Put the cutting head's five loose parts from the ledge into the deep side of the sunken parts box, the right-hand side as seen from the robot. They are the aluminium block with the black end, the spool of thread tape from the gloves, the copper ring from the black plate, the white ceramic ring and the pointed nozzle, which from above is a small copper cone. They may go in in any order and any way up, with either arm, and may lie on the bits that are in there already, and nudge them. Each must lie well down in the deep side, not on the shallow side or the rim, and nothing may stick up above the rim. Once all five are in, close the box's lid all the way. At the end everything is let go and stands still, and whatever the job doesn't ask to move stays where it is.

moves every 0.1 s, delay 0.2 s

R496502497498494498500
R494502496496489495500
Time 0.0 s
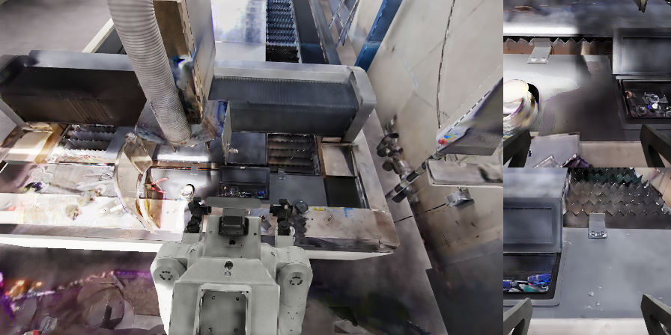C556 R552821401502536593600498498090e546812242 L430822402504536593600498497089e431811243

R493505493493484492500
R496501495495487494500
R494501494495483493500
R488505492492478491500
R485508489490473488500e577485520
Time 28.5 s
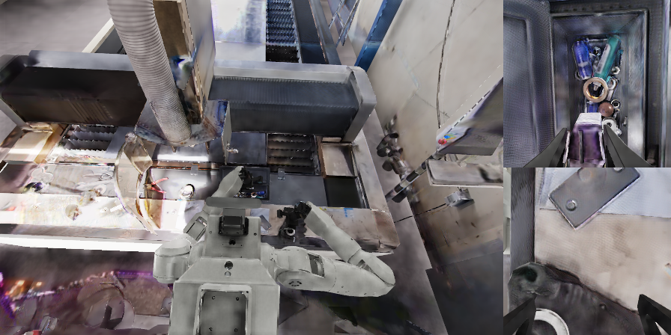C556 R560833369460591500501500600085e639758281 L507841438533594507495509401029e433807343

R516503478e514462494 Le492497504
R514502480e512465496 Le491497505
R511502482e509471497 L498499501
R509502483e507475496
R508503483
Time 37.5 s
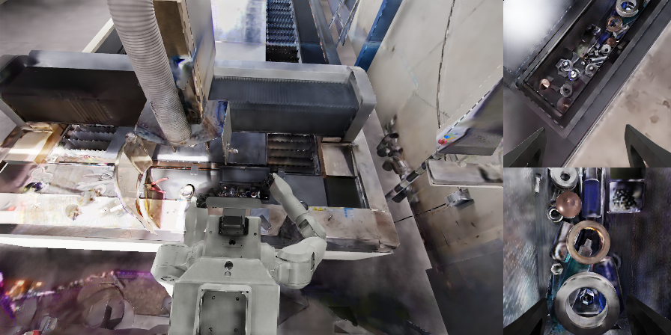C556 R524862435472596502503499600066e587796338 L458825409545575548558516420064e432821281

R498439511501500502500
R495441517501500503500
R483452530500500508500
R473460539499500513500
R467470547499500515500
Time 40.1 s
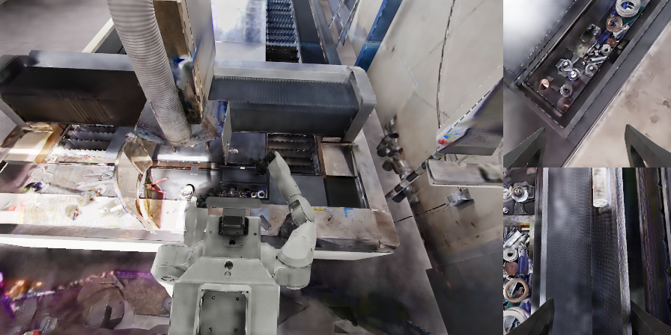C556 R511834463448586503504499600048e574787358 L458825409545575548558516420064e432821281

R502488465503499495493
R502495463509499493492
R502500463514500492500
R503509463518501491504
R503516463520501490505
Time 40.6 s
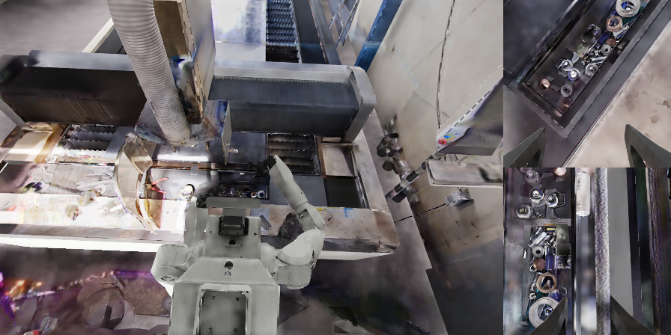C556 R511826449455588515504486599029e585791346 L458825409545575548558516420064e432821281

R503523464519502490511
R502526464516502491508
R502530471513503492516
R502531476510503493512
R501528483506502495515
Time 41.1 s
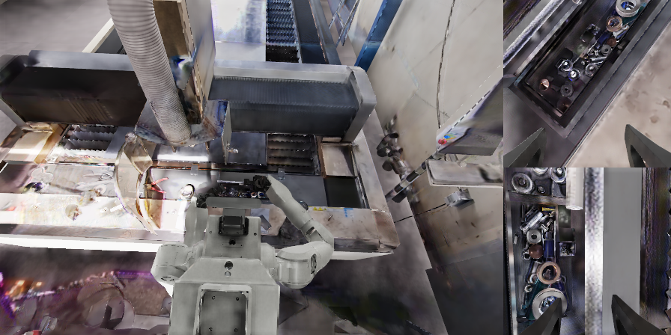C556 R511836435471585544502455589046e595798328 L458825409545575548558516420064e432821281

R501521490503501498510
R502508496502501499507
R503501496
R502497492e500505487
R501495489e501505485
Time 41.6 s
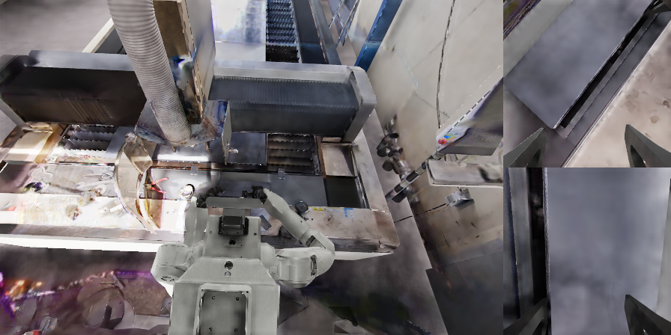C556 R511848426476585546502453588063e595801319 L458825409545575548558516420064e432821281

R500485485501500502500
R499479480498499503500
R505468474495498504509
R515462474494498505509
R533463474492497508510
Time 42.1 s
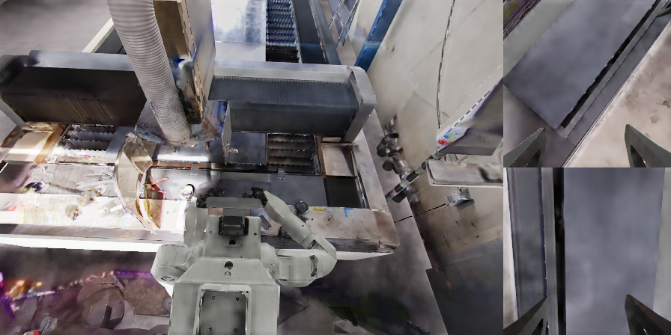C556 R510840418471585544502454589066e599800313 L458825409545575548558516420064e432821281

R546469473489497511506e537480470
R549481474488498509507e534481469
R541491475489498507500
R523496480492497505500
R514495488495498503500
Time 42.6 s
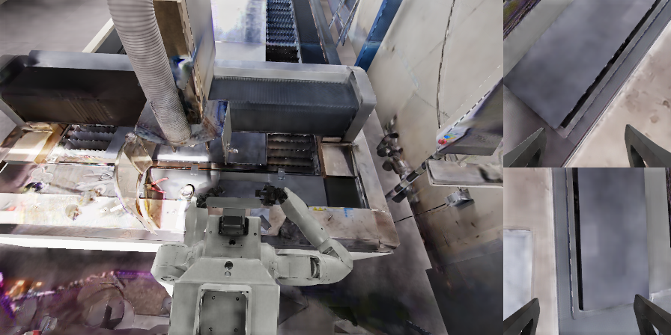C556 R529824408455584530506470595079e612793304 L458825409545575548558516420064e432821281

R506498494
R502499497
hold
hold
hold
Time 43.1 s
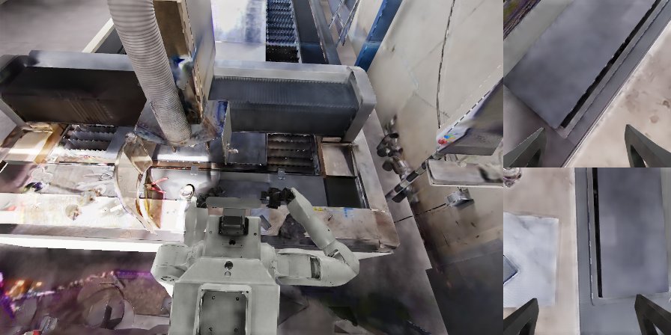C556 R531824405452584525505475597079e616790301 L458825409545575548558516420064e432821281

hold
hold
hold
hold
hold
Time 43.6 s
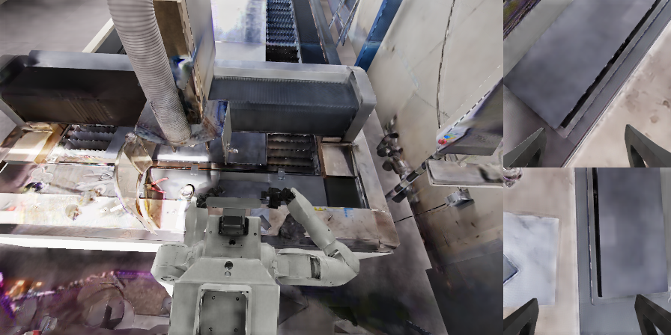C556 R531823404452584525505475597079e616790301 L458825409545575548558516420064e432821281

hold
hold
hold
hold
hold
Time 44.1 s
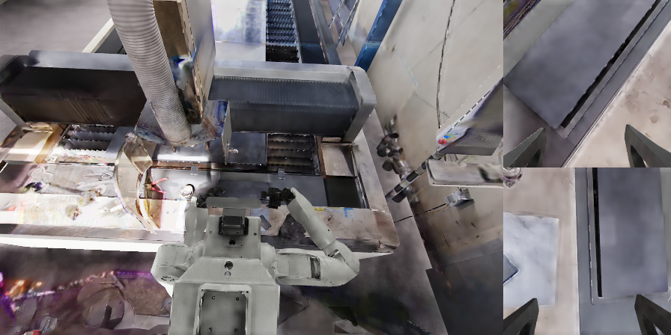C556 R531823404452584525505475597079e616790301 L458825409545575548558516420064e432821281

done
